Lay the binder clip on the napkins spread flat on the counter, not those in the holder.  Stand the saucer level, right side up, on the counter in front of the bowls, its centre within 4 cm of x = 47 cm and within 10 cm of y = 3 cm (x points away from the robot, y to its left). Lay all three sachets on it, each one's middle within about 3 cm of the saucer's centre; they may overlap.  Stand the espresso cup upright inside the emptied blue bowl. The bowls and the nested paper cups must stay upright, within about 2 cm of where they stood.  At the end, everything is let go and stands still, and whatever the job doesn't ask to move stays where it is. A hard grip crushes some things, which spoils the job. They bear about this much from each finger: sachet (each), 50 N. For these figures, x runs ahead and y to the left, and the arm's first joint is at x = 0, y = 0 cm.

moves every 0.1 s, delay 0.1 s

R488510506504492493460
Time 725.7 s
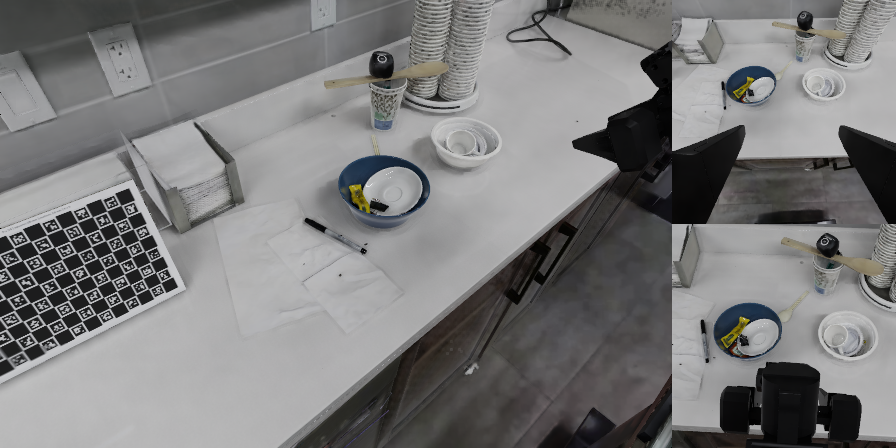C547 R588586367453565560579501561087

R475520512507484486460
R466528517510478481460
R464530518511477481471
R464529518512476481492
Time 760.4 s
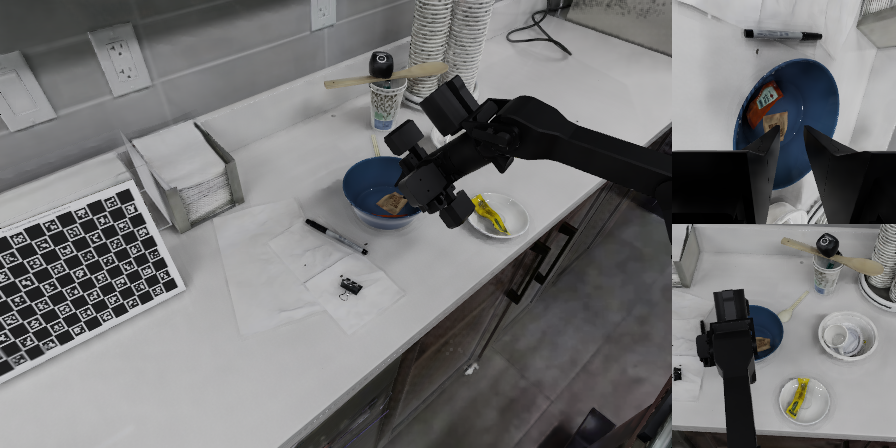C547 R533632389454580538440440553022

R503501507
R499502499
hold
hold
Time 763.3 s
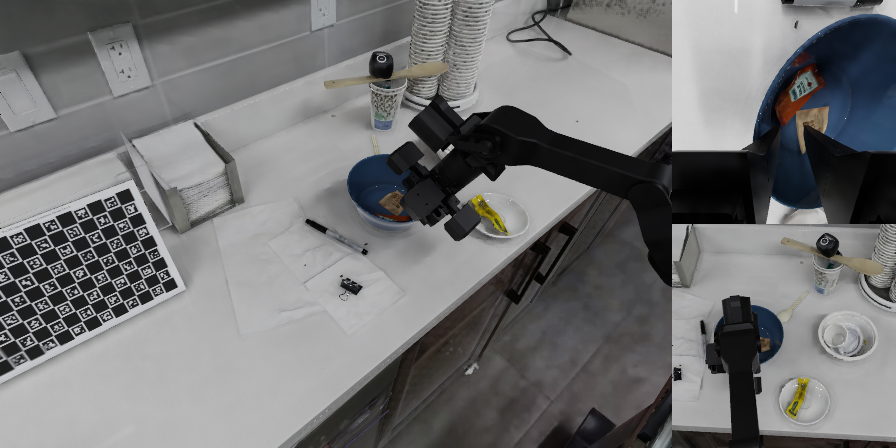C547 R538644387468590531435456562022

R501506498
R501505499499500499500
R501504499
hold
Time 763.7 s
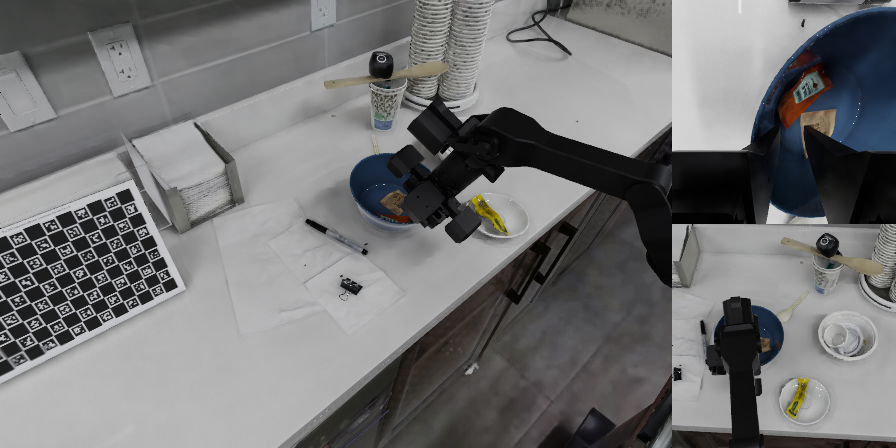C547 R539645387469590530435457563022

hold
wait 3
R500502499499500499500
R501505499
R501505499499500499500
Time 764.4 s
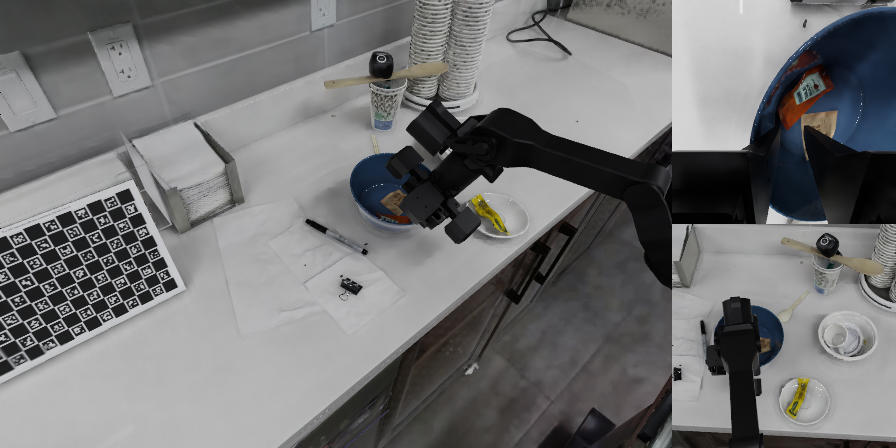C547 R539646387470591529434458563022

R501506499
R500503500
R499505500499500499500
R500503501
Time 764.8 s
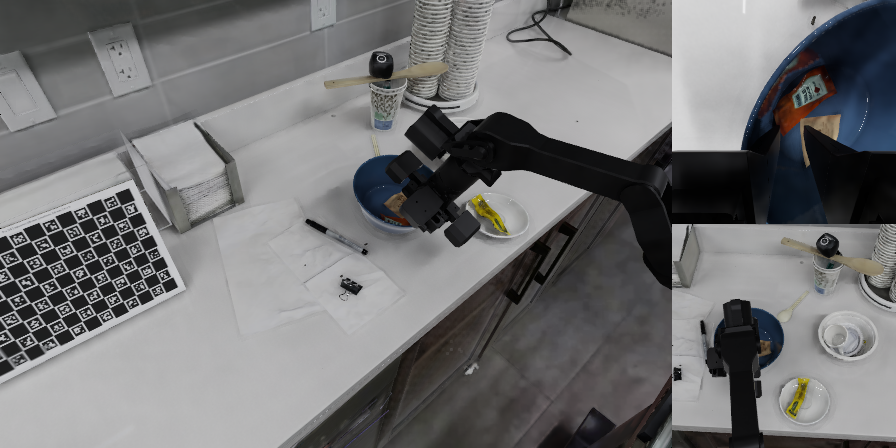C547 R539648386471591528434460563022

R499503501
R498503501
R497503502
R498503502
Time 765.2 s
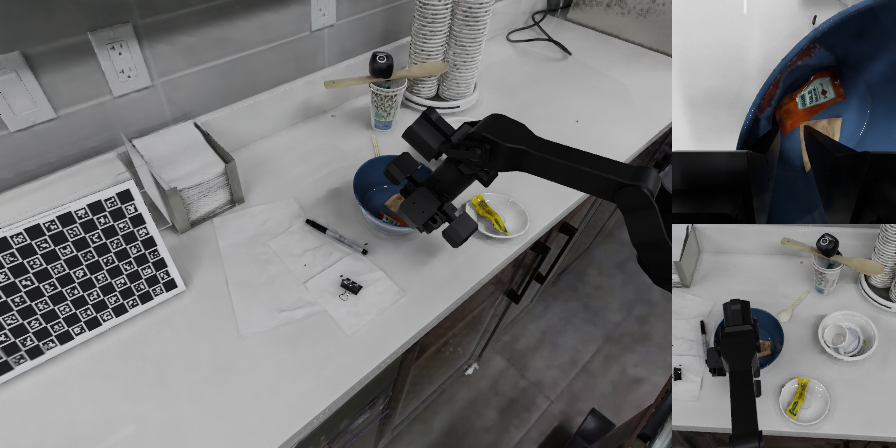C547 R538649387471592528434460564022

R497502501501500501500
R497502501
R497502501
R496500501501500501500
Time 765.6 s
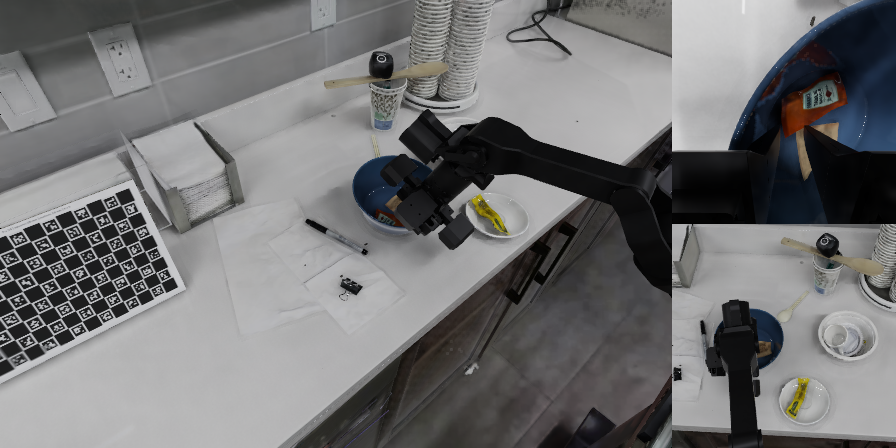C547 R537650387471591528434459563022

R498501500
hold
hold
hold
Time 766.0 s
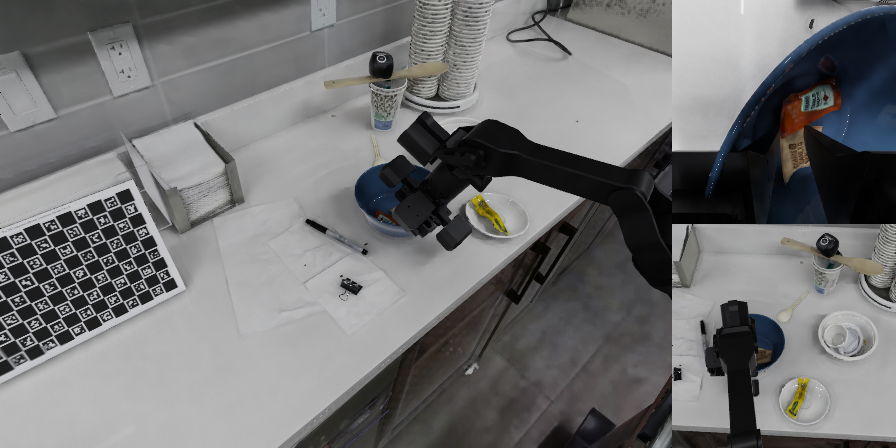C547 R536651387470591528434459563022

hold
R500500500500500500478
R501499501500500500478
R500499500500500500491
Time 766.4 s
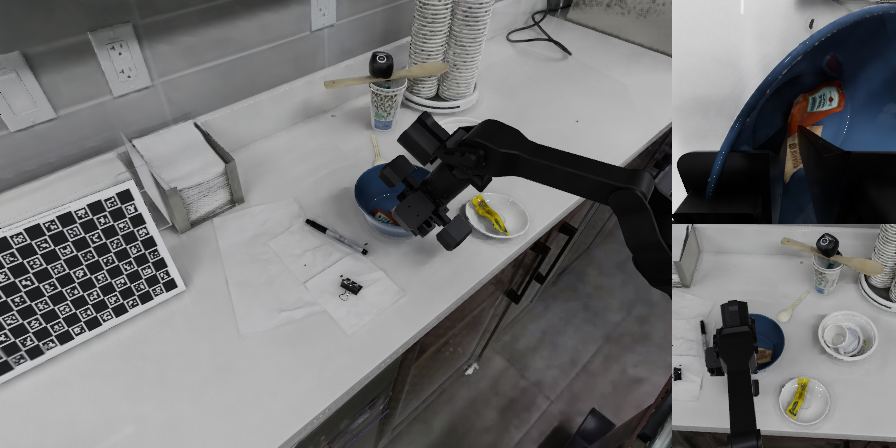C547 R536651387470591529434459563007

R500500500500500500494
R500500500500500500495
R500501500500500500495
hold
hold
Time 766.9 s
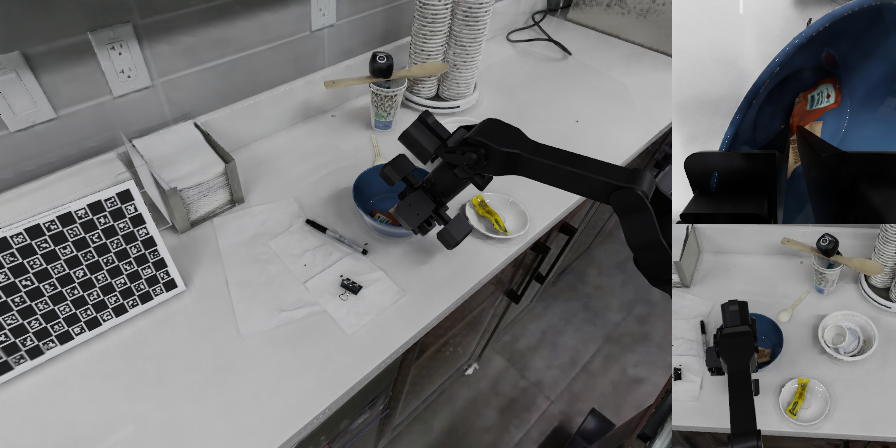C547 R536651387470591529435458563005

hold
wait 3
R498497503502500501496
R495495505503500503496
R492491507504500504496
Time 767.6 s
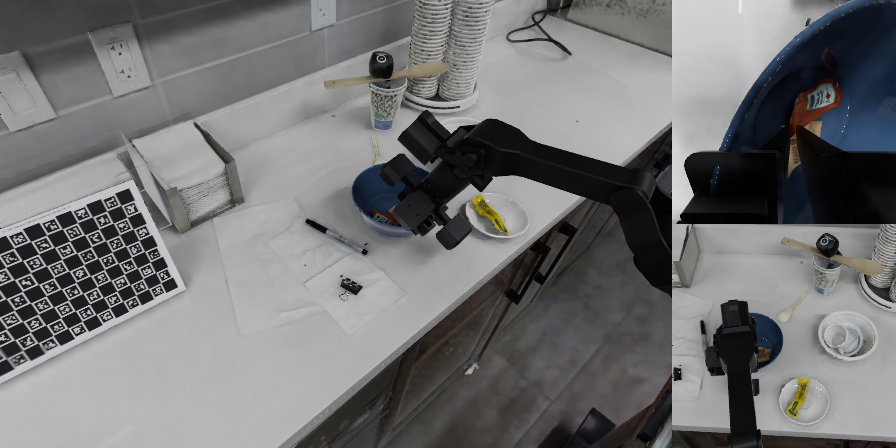C547 R536650388469590530435457563004

R492489507505500505496
R492485508506500506496
R492485507506500506497
R493477506507500507497
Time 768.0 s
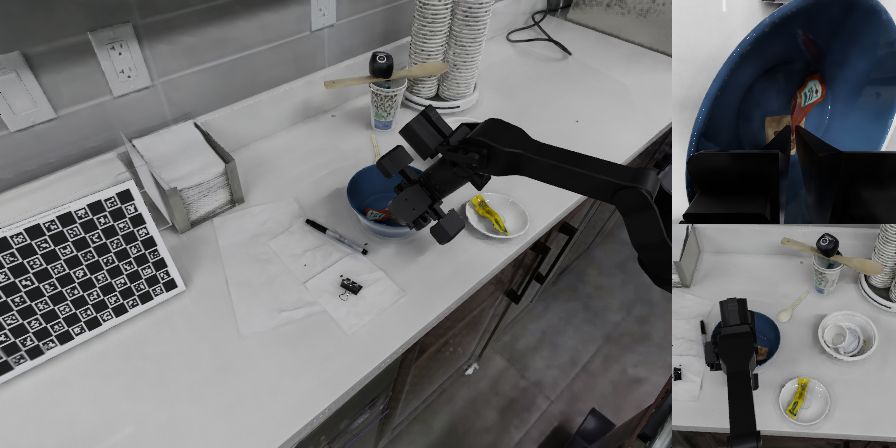C547 R532647390463586535438449560003

R495473504507500507497
R498467501507500507498
R501464499507500507498
R503464498506500506498
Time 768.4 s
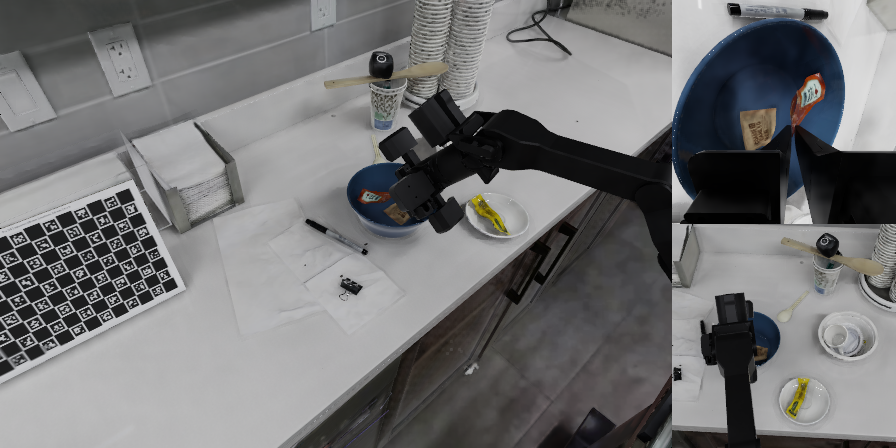C547 R531636392455579543444438555002

R504465497505500505498
R503478498503500503498
R501491500
hold
